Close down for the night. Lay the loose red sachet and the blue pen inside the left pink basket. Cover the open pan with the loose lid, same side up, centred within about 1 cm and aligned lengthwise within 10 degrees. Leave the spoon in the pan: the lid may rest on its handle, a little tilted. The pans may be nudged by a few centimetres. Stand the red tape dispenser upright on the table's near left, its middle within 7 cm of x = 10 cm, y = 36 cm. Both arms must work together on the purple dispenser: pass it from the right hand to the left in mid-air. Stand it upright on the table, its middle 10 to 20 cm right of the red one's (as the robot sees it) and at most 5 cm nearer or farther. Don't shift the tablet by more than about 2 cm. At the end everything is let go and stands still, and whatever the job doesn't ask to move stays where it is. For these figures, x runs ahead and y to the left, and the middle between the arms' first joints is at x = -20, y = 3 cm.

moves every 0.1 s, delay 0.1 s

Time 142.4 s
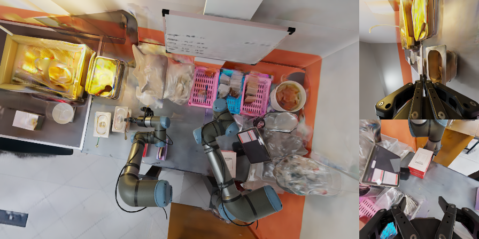C586 R566808250517587454406500465087 L407822273409540510539591489004

L500505500
L500509500
L500511500
L499511500
L499511500
L499511499
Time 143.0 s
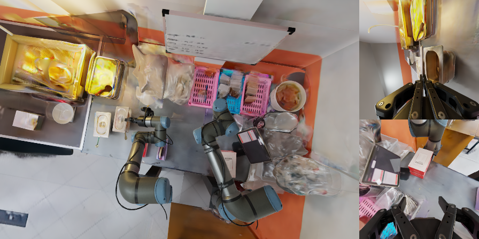C586 R566808250517587454406500465087 L407825273409540510539591489004

L500509499
L500507499
L500505500
L500504500
L500504500499500500514
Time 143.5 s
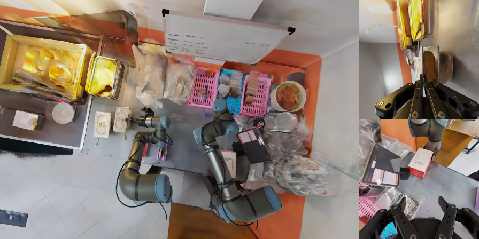C586 R566808250517587454406500465087 L406828273409540510539591489004

L500503500499500500508
L500506499500500500508
L501508499
L501512499
L501512499
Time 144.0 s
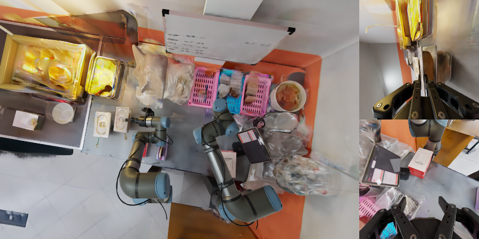C586 R566808250517587454406500465087 L407831273409540510539591489012

L504509498
L507506498
L511502498499500500505
L511500499500500500505
L512498499500500500506
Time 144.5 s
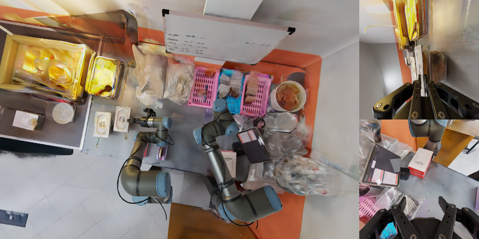C586 R566808250517587454406500465087 L409834272409540509539591488014

L512498499
L513481499
L513465500
L511453500501500500522
L509453500501500500522
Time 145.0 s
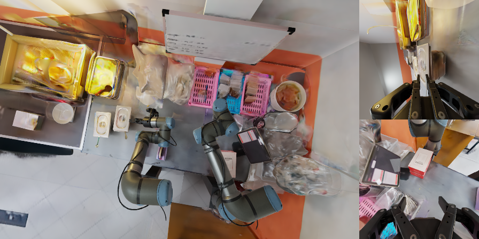C586 R566808250517587454406500465087 L415827272409540509539591488018

L505453500500500500540
L502452500500500500540
L500470500500500500540
L500487500501500500537
L500500500500500500523
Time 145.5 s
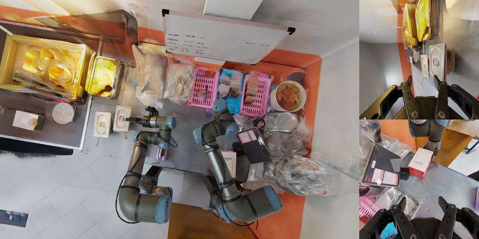C586 R566808250517587454406500465087 L417809272409540509539591488070

L500500500500500500510
hold
hold
hold
hold
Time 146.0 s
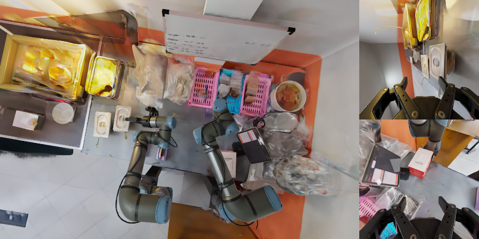C586 R566808250517587454406500465087 L417809272409540509539591488087

hold
hold
hold
hold
hold
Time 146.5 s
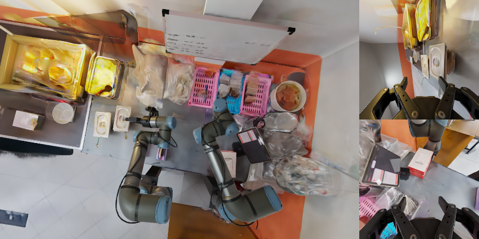C586 R566808250517587454406500465087 L417809272409540509539591488087

hold
hold
hold
hold
hold
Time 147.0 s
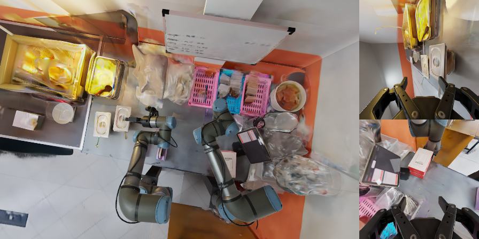C586 R566808250517587454406500465087 L417809272409540509539591488087

done
